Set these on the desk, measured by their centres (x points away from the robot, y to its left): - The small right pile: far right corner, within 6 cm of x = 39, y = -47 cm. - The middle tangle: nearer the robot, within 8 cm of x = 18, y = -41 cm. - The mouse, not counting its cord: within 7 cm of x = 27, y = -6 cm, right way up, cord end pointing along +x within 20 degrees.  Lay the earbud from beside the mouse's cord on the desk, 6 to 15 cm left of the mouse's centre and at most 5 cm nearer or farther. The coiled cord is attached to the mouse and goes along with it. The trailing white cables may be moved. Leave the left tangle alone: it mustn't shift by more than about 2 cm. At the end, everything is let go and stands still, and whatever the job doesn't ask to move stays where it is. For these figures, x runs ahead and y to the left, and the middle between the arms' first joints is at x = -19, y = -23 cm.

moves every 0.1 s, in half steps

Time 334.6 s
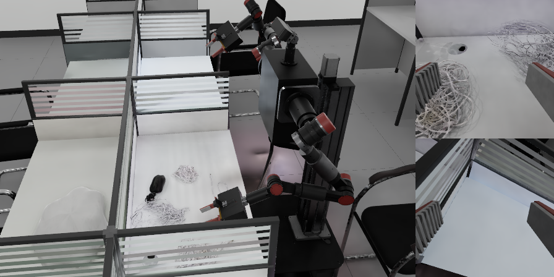C535 R502714761422561489462466586070e576710823 L497790538409539488488503599070e635774555

R494494475493498495500
R487488451486498490500 L500494502
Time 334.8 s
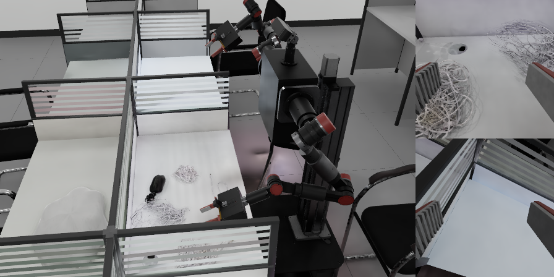C535 R501712757423562486461471587070e574705823 L497790538409539488488503599070e635774554

R481484420481494482500 L500494502
R476480398477492479500 L500496502
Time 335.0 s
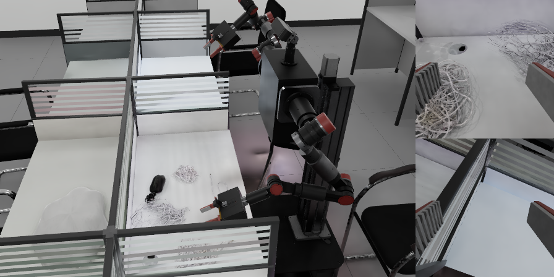C535 R499710750426565481458479588070e569698823 L497790538409539488488503599070e635774554

R473484391475492477500 L500496502
R472490387474492475500 L500496502
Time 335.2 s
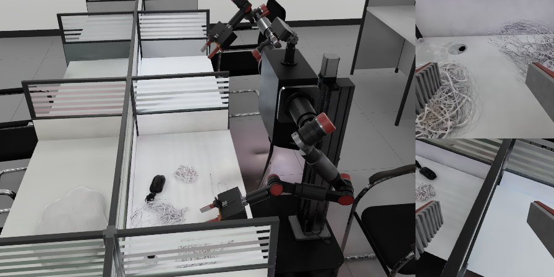C535 R496708735435569469453495588070e559686820 L497790538409539488488503599070e635774554

R472504387482492472500
R472512387490490471500
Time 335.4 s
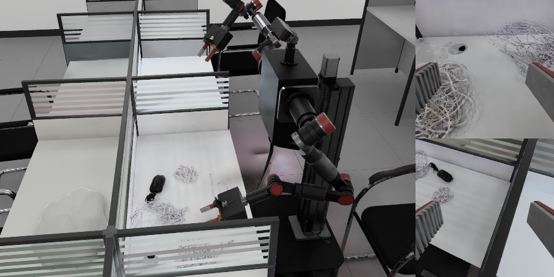C535 R493708726441572464452504587070e552680817 L497790538409540488488503599070e635774554

R475522388492490471500
R475526388492492471500
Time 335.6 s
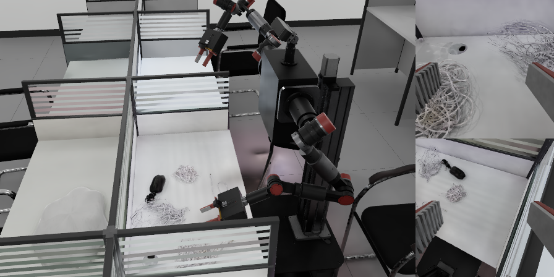C535 R491710714450577459449513585070e541674810 L497790538409539488488503599070e635774554

R475526394494492473500
R478526400494492475500
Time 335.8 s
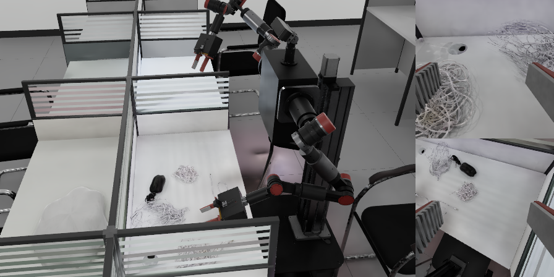C535 R487712699462581454449523583070e529670801 L497790538409539488488503599070e635774554

R484522426495496480500
R489516449496496486500
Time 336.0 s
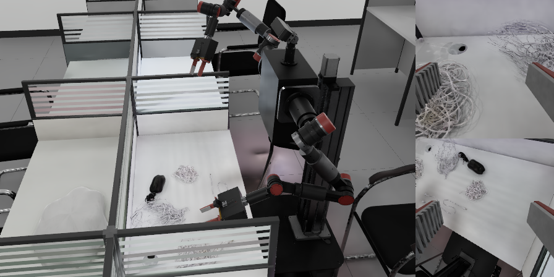C535 R485714692468582452450528582070e523669795 L497790538409539488488503599070e635774554

R494510475499498494500
R497504496
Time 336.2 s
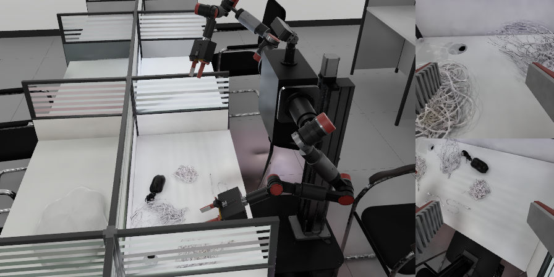C535 R485715690470582451450530581070e521669794 L497790538409539488488503599070e635774554

hold
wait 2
R499506496502500498500e495500495
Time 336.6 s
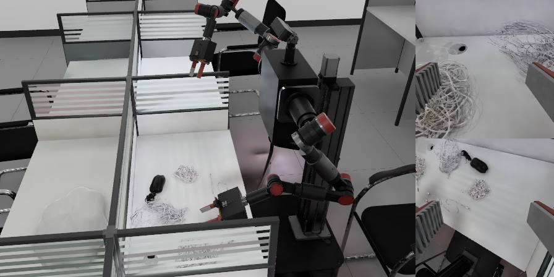C535 R485715690470582452450530581070e521669793 L497790538409539488488503599070e635774554

R498520484501500494500e486498484
R498538468503500490500e476494469
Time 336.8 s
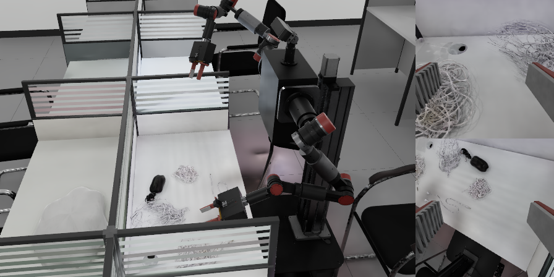C535 R485717689471583452450530581070e520669792 L497790538409539488488503599070e635774554

R498558454506502485500e465488448
R496578444508504483500e456488431
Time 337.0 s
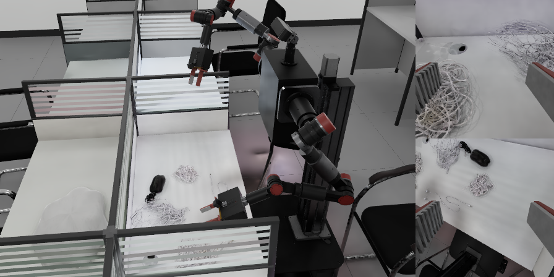C535 R484725682477586455454531583070e515667785 L497790538409539488488503599070e635774554

R496594440511506480500e454490417
R497610436514506482500e452490400
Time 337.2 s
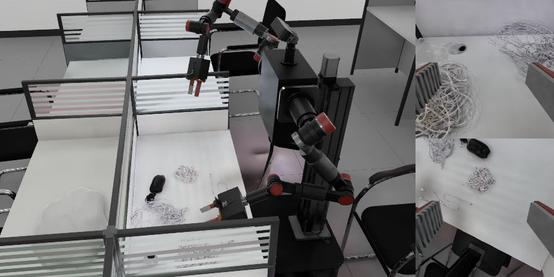C535 R483732677481589458457531585070e511666778 L497790538409539488488503599070e635774554

R498624438516508486500e454494389
R496632444519508489500e459500378
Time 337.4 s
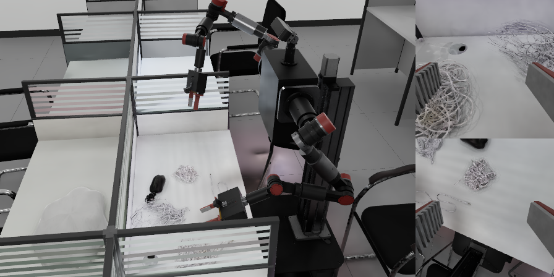C535 R482749669485593465463528589070e505665763 L497790538409539488488503599070e635774554

R493636450520506495500e468504371
R488632455520506501500e480510366
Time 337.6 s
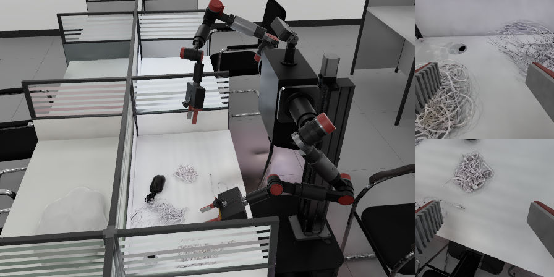C535 R481760665486594470466523591070e503666753 L497790538409539488488503599070e635774554

R486624459519504505500e489514364
R484614460516502512500e502518367
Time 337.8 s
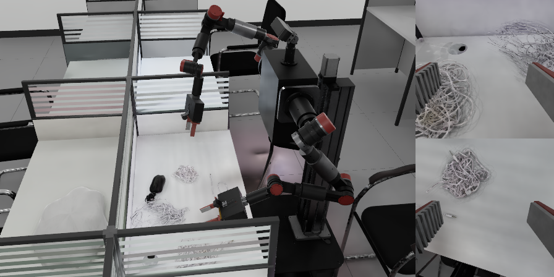C535 R479774661483596478468516593070e501667738 L497790538409539488488503599070e635774554

R482598460514498516500e513520371
R483580452510492517500e522524378
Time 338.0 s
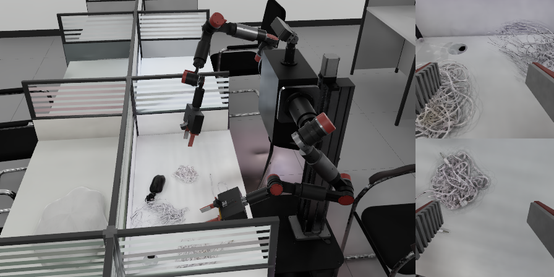C535 R477784657477596483467509594070e503669725 L497790538409539488488503599070e635774554

R479564448507490519500e529524391
R482548444505490520500e533524403
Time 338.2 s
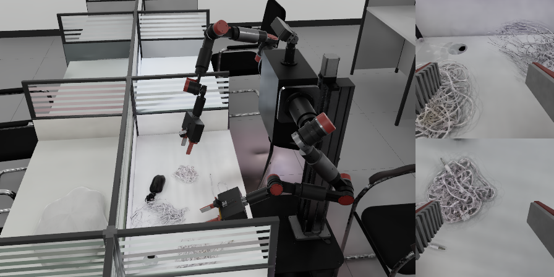C535 R474792650469594484463504593070e506672711 L497790538409539488488503599070e635774554

R490532443502490518500e534520421
R497522448500488514500e532516437
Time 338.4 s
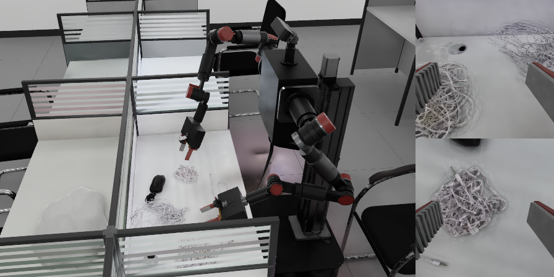C535 R473795644464592483460501592070e510674703 L497790538409539488488503599070e635774554

R497514460499490510500e524510456
R499508476499496506500e515506476
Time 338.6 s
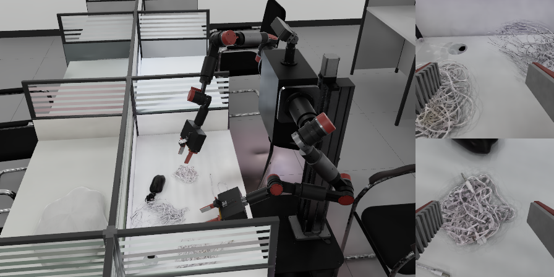C535 R472797640462591482457500590070e512675699 L497790538409539488488503599070e635774554

R501502492e505502491
R502500500
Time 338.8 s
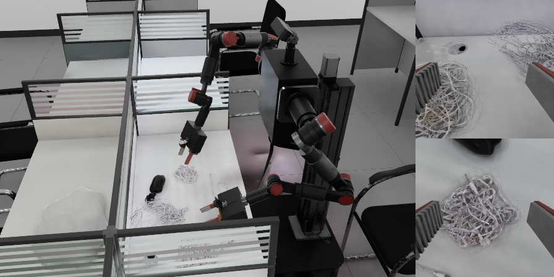C535 R472797639461590482457500590070e512675698 L497790538409539488488503599070e635774554

hold
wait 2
R484522490500498500493
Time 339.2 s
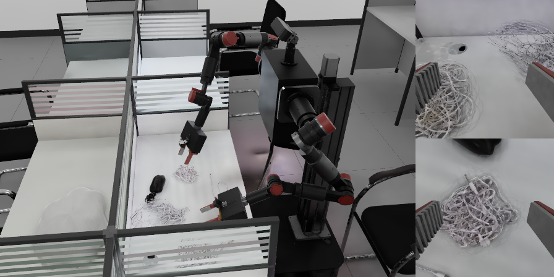C535 R472797639461590482457500590070e512675698 L497790538409539488488503599070e635774554

R471542480500498500493
R471560478500498498491
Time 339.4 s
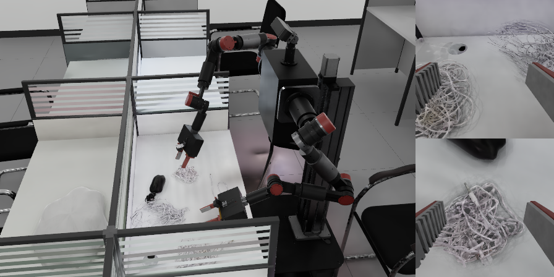C535 R468802636461590481456500590063e510683698 L497790538409539488488503599070e635774554

R471568480500498498493
R484560488
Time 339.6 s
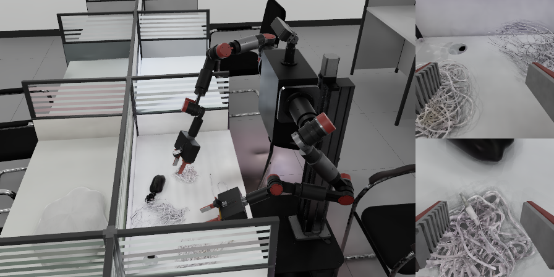C535 R465808635462590480456501590059e508690697 L497790538409539488488503599070e635774554

R497550496
R500536498e491542505
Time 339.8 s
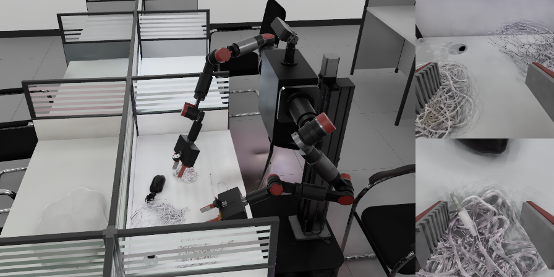C535 R464814634462590481456500590058e507696697 L497790538409539488488503599070e635774554

R500526500e491534509
R502514500
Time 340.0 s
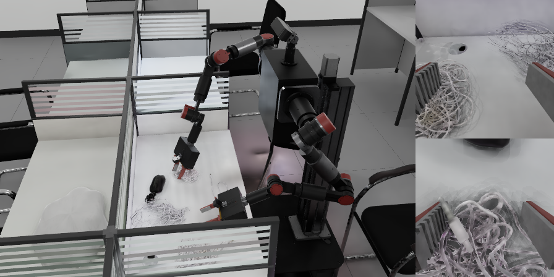C535 R464816634462590481455500589058e506699698 L497790538409539488488503599070e635774554

hold
hold
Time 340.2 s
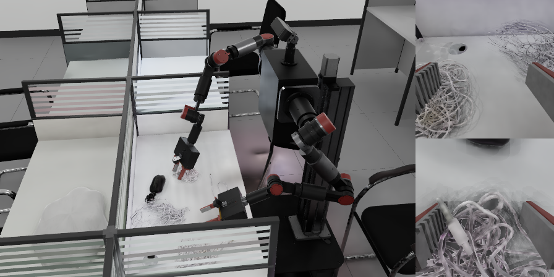C535 R464817634462590481455500590058e506699698 L497790538409539488488503599070e635774554

hold
R500500500500500500460
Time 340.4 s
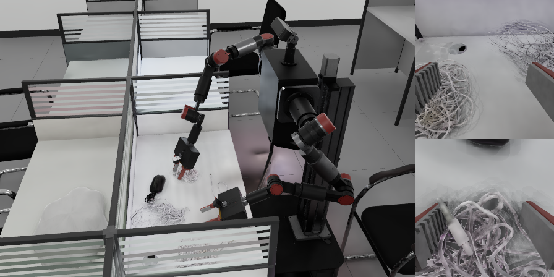C535 R464816634462590481455500590053e506699698 L497790538409539488488503599070e635774554

R502500500500500500460
R502500500502500500460
